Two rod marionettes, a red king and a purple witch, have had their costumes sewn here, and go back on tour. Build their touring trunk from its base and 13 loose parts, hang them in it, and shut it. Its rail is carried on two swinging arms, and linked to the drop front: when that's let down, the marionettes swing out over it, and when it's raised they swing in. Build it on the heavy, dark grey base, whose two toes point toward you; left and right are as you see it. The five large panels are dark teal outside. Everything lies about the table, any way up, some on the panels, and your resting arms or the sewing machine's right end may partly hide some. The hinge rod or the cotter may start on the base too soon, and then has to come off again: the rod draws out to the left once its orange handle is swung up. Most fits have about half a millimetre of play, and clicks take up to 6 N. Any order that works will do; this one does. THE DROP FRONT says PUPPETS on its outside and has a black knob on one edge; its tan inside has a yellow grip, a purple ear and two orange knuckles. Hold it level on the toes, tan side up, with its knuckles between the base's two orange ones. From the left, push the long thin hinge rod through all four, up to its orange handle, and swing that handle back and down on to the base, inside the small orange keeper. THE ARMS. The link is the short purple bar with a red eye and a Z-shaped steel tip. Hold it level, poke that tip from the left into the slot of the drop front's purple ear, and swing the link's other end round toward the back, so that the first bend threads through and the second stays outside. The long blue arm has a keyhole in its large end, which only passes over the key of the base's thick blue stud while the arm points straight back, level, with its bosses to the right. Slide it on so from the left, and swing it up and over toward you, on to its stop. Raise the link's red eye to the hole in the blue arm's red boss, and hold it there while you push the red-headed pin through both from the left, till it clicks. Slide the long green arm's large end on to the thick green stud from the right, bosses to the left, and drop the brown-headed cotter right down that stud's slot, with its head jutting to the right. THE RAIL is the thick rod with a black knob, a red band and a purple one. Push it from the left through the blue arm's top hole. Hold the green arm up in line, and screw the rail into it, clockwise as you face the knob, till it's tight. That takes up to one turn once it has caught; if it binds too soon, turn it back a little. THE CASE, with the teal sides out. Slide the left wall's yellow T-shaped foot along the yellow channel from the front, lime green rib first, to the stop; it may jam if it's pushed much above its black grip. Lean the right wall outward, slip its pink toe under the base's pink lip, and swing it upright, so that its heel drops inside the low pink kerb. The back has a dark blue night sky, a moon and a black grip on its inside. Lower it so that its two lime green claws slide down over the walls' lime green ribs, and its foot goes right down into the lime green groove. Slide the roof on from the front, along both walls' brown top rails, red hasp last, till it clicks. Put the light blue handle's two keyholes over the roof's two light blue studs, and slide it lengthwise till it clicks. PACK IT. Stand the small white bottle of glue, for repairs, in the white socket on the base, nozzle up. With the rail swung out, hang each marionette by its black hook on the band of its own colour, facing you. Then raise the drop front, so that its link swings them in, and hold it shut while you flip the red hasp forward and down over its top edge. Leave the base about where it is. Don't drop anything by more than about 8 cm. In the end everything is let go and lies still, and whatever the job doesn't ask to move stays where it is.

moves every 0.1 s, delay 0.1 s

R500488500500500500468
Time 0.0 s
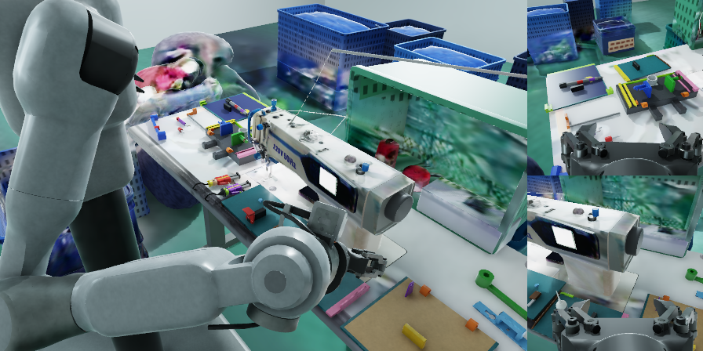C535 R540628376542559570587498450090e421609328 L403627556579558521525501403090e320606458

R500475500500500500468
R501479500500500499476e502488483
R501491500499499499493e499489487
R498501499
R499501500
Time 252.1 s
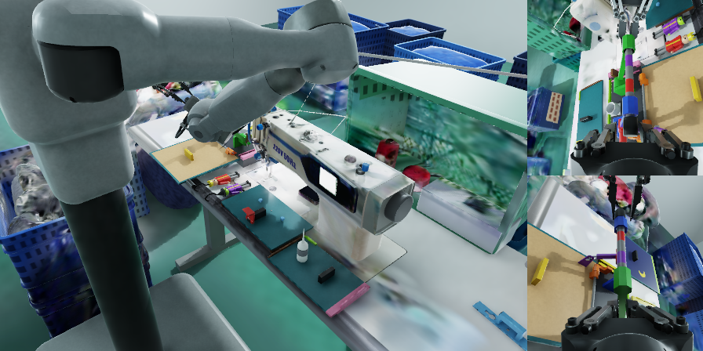C535 R468642518496551586556430544012e525547404 L442634545571570490435559452032e311555517

L500500503490500515500
L499501503489500515500
L498502503489500515500
L496504504490499516500
L494505502490499516500
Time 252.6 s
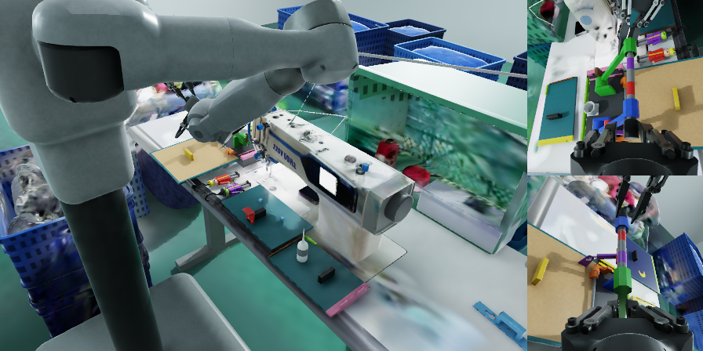C535 R468642518496551586556430544012e525547404 L443633545551582474423530443032e326539533

L494505501494500510500
L496504503499500503500
L496503500
L497503499
L498502499
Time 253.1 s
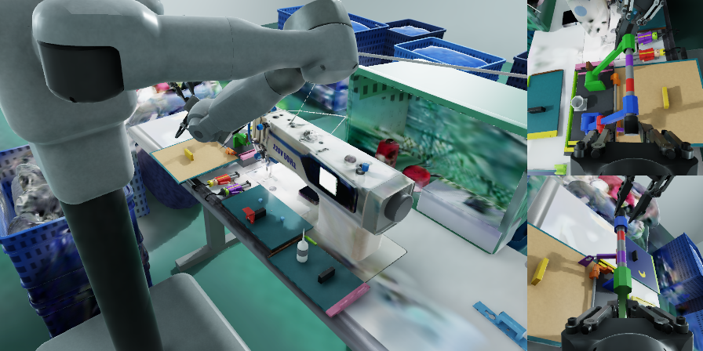C535 R468642518496551586556430544012e525547404 L442634545542585469421518442032e335532538

L499502499
L499502499
hold
hold
L500500500500499500494
L500500500500499500494
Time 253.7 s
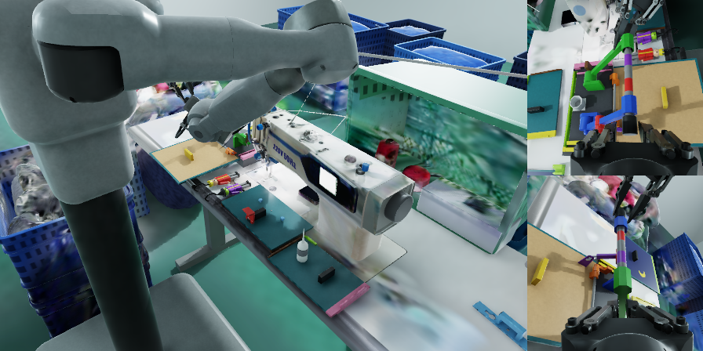C535 R468642518496551586556430544012e525547404 L442635545542585469421518442032e335532538

L500500500500500500488
L500500500500500500488
L500500500500500500488
L500500500500500501489
L500500500500500500494
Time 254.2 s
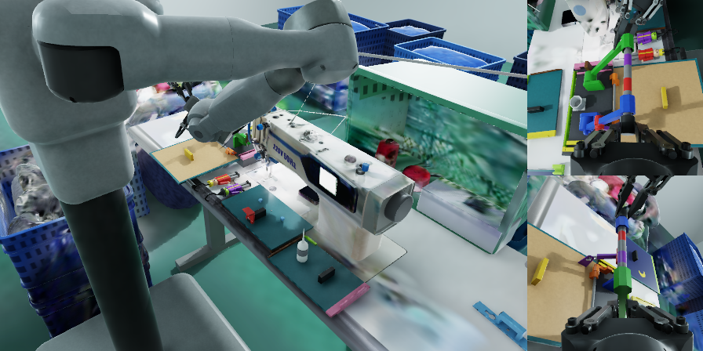C535 R468642518496551586556430544012e525547404 L442635545542585469421517442021e335532538

L500500500500500500494
L500500500500500500494
L500500500500500500504
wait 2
L500500499
L501500499
L499501498504500494500
L498501497509500488500
L499501496510499486500
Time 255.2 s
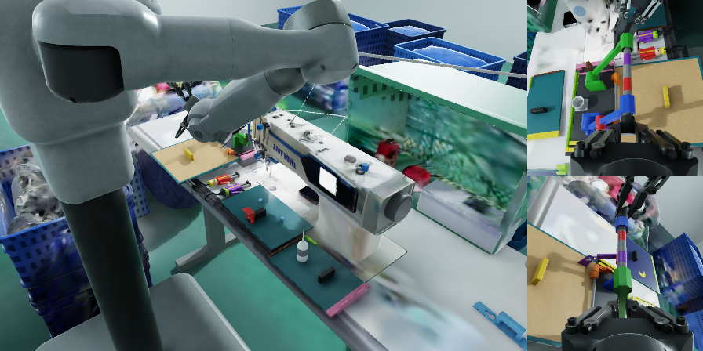C535 R468642518496551586556430544012e525547404 L442635545544585471421521442021e333534537

L501500497510500486500
L501500498510500486500
L501500498510500486500
L501500498510500486500
L501500498510500486500
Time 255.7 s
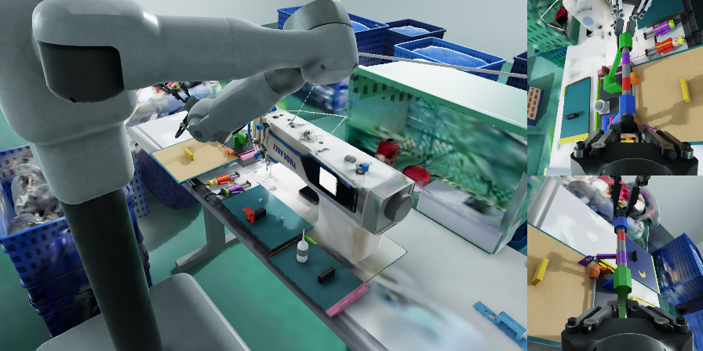C535 R468642518496551586556430544012e525547404 L442635545566574488432554450021e313554520

L500501498509500486500
L500501499509500486500
L500502499509499486500
L500502499509499486500
L499503498509500487500
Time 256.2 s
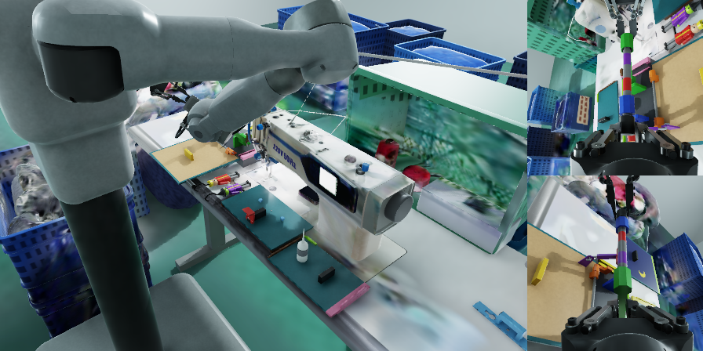C535 R468642518496551586556430544012e525547404 L442634545582557499447576462021e305563506

L499503498508500488500e495510484
L500503499508500489500e497510486
L499503499508500489500
L499503499508500488500
L500503500508500488500
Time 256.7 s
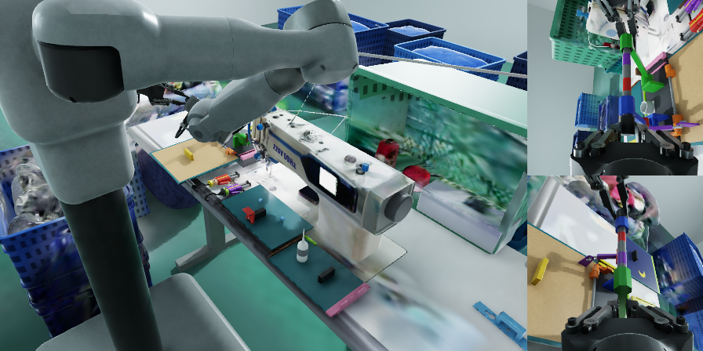C535 R468642518496551586556430544012e525547404 L442633545594534508468592478021e303571496

L500503500508500489500
L500503500508500489500
L500503500508500489500
L500503501508499489500
L501503501508499489500
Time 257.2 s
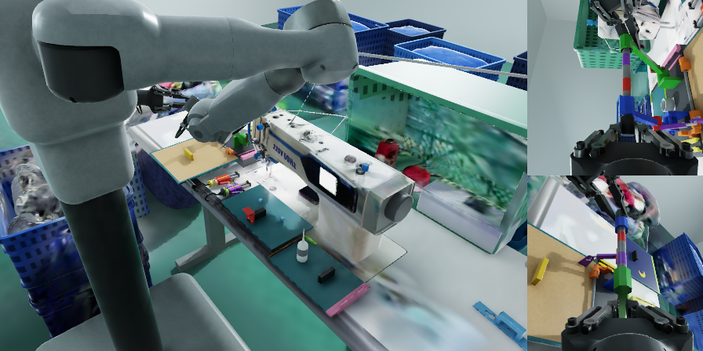C535 R468642518496551586556430544012e525547404 L442633544599512511489599493021e305581489

L501503501508500489500e512519497
L501503501508500489500e513520499
L501504501508500489500
L501504501508500489500
L501503502508500489500
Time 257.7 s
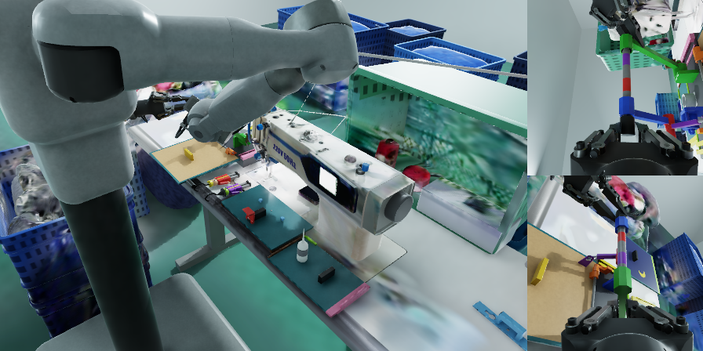C535 R468642518496551586556430544012e525547404 L442632544599489511510599509021e311592486

L501502501508499488500e522529490
L500500501509499488500e525529488
L500501502505499493500
L501501502
hold
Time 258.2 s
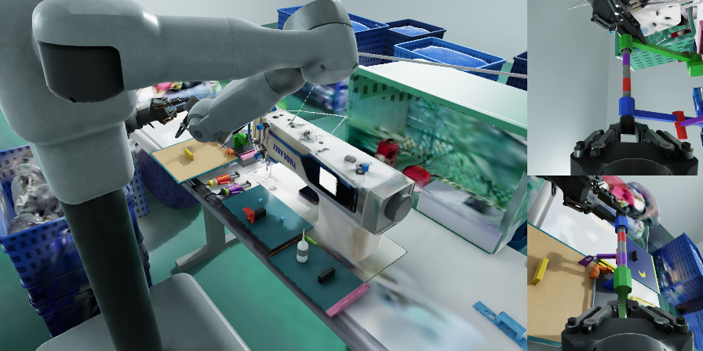C535 R468642518496551586556430544012e525547404 L442632544595471509527594521021e320602483

hold
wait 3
L501500501500500500514
L500501501500500500512
L500501500500500500510
hold
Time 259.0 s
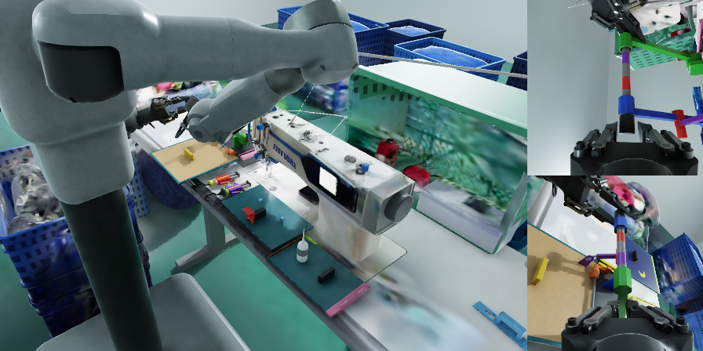C535 R468642518496551586556430544012e525547404 L442632544595471509527594521032e320602483

hold
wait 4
L499498500496500506500
L498496501491500512500
L497493500490501514500
L499494498491501513500
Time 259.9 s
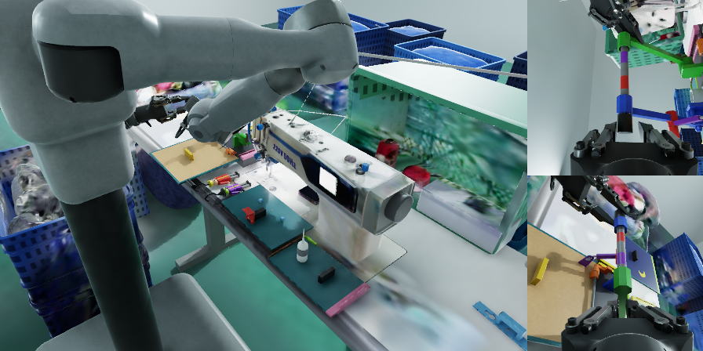C535 R468642518496551586556430544012e525547404 L442633545598483512516598512033e315598483

L500496498491501513500
L500496498490501513500
L500495499491501513500
L501496498491501513500
L501497498491501513500e488470518
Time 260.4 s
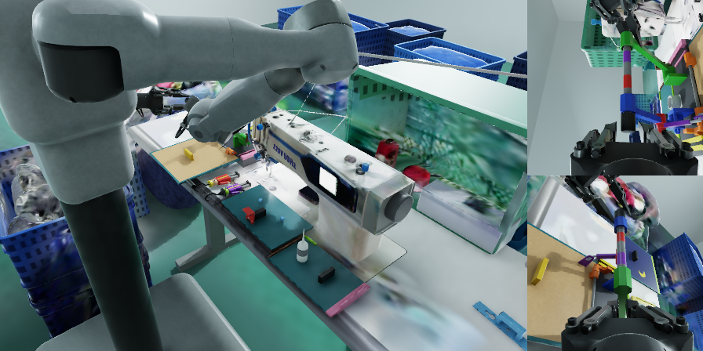C535 R468642518496551586556430544012e525547404 L442633545599509512492599494033e306585485

L501497498490501514500e490469522
L501498498491501514500
L501497498491501513500
L500499499491500514500
L499501499491500514500
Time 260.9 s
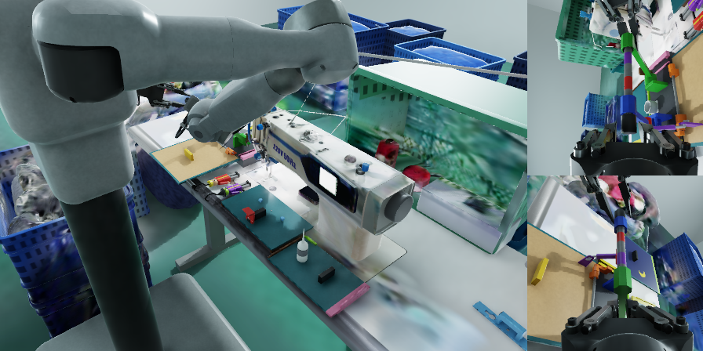C535 R468642518496551586556430544012e525547404 L442633545593535508468592476033e303573493

L500499498495501508500
hold
hold
hold
L500500500500500500494
L500500500500500500494
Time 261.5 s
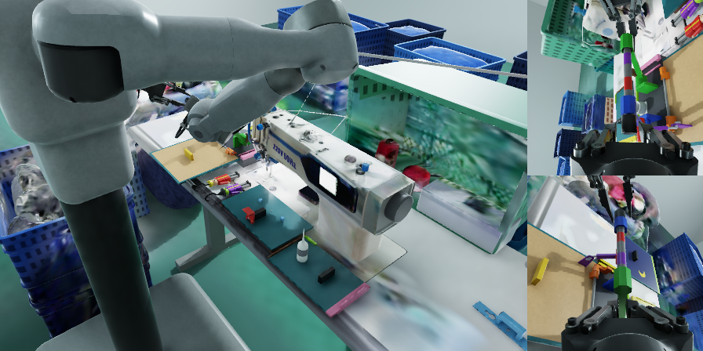C535 R468642518496551586556430544012e525547404 L442633545590544505459586470032e303569498

L500500500500500500488
L500500500500500500488
L500500500500500500488
L500500500500500500489
L500500500500500500494
